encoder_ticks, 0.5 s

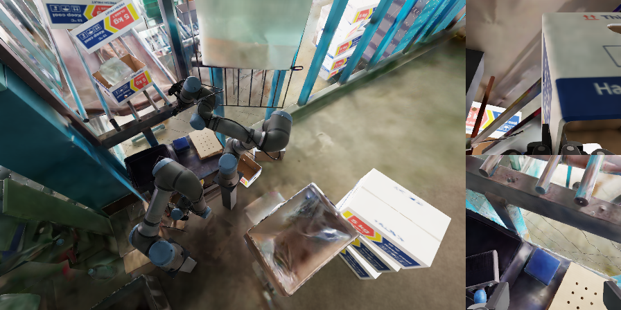R joints -73 -54 -111 -77 83 15, 376 -364 1045, 49 1 -87, 0 -100 -1, 88. L joints 0 -41 132 -33 79 -12, 185 -65 407, 20 -51 -84, 96 28 6, 7. Camera -371 214 2070, 27 -41 -87, -84 -54 0
1219,1433,780,1171,2994,2220,88,2048,1576,3551,1668,2944,1913,7

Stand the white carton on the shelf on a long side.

1219,1433,780,1171,2994,2220,88,1970,1591,3504,1751,2839,1728,6
